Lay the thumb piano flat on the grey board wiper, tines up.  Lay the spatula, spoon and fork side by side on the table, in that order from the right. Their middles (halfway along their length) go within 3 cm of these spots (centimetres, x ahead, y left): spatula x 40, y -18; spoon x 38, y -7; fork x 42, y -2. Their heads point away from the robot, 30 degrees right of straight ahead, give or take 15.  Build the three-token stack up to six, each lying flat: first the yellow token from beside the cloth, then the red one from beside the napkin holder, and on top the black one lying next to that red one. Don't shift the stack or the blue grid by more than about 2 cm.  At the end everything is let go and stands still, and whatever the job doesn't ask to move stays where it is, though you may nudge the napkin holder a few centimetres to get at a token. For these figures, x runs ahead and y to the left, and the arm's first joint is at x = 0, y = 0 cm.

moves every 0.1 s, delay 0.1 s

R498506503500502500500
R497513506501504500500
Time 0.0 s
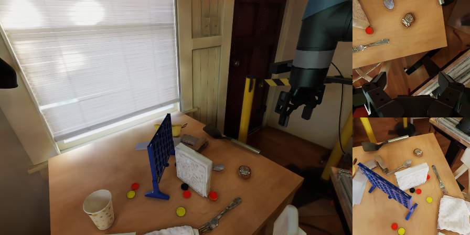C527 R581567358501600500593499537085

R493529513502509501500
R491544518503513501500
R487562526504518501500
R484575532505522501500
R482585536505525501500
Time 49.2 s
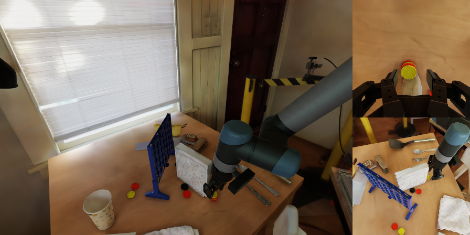C527 R526635357489598517418501442048

R458493476500559501500
R449496488500561500500
R442497500501561500500
R443499516501556500500
R446501530501550500500
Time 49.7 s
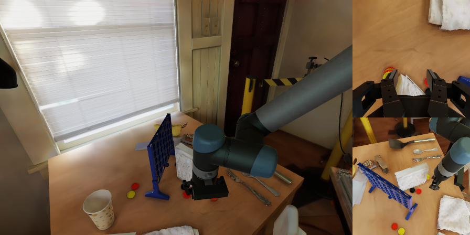C527 R513633352500598520400500498048

R458503533501538500500
R469504534500528500500
R481504526500518500500
R490503518500511500500
R495502510500506500500
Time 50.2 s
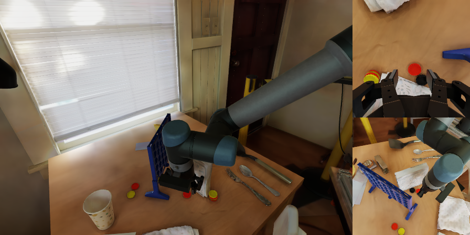C527 R500634360507598519407500536048

R498502506
R500501503
R500501502
R501501502
hold
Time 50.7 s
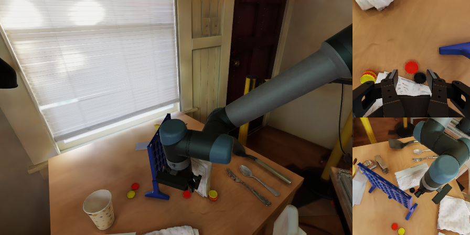C527 R499634362508598519408500539048

hold
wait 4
R501508501
R502516503
R503524505
R503529506
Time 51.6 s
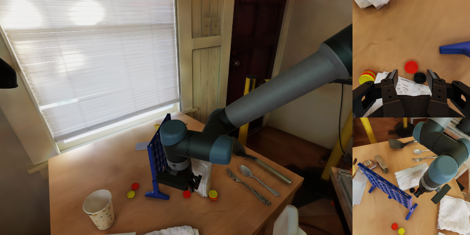C527 R499636363508598519408500539048

R503528505
R503525505
R503520503
R502516503
R502511502
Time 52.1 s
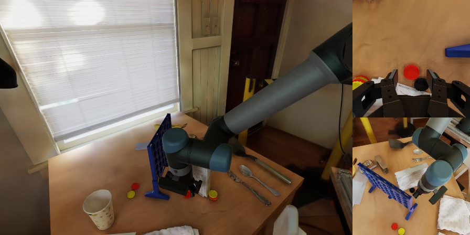C527 R500643364508598519408500539048

R501507501
R501504500
R501503500
R501502500
hold
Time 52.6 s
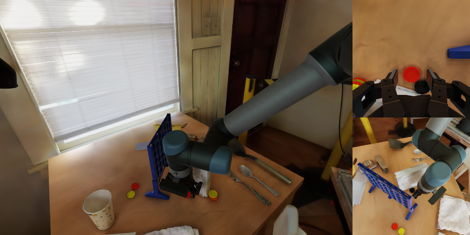C527 R500645365508598519408500539048

hold
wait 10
R500500500500500500460
R500500500500500500460
R500500500500500500460
hold
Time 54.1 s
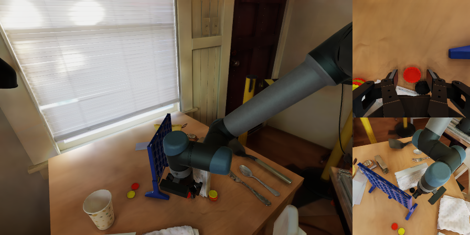C527 R501645365508598519408500539041

R500500500500500500466
R500500500500500500471
R499492498500500500471
R498483496500500500471
R501476485500494500490
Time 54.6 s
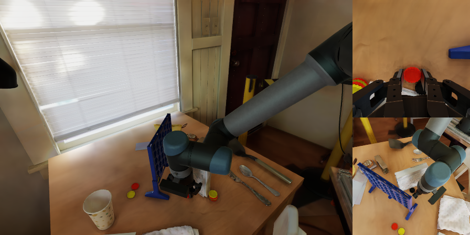C527 R501645364508598519408500540029

R504470475500489500490
R514471464500477500490
R524475455500467500490
R536478458500456501490
R545479464499449501490
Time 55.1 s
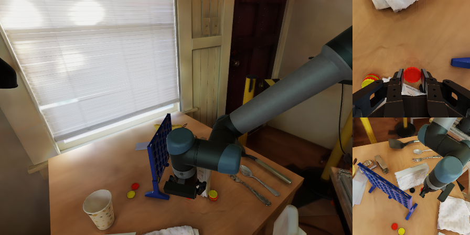C527 R504639357506598520403501524029

R550481477499444501490
R552482488500441501490
R548484501500442501490
R544485511501443501490
R536487519501448501490
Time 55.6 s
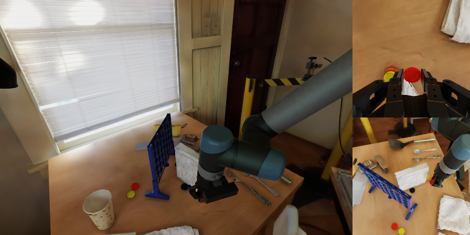C527 R518634351494598518405501467029

R531488525501451501490
R523490524501460501490
R517491521501468501490
R510493515501479501490
R506495509501488501490
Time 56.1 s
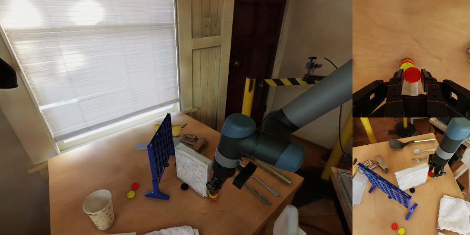C527 R527631357486598514429500430029

R503496505500494501490
R501496503500497501490
R500497501
R499497501
R499497500
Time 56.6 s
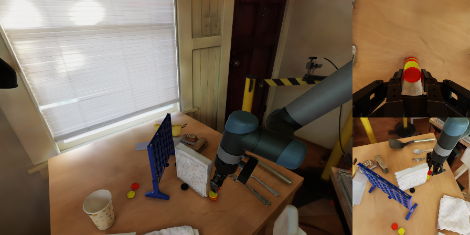C527 R528631359484598513437500423029

R499498500
hold
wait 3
R498507502
R497514504
R497520504
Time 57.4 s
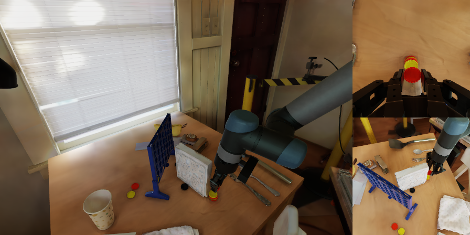C527 R528630359484598513437500422029

R497524504
R498524503
R499522502
R500518501
R501515500
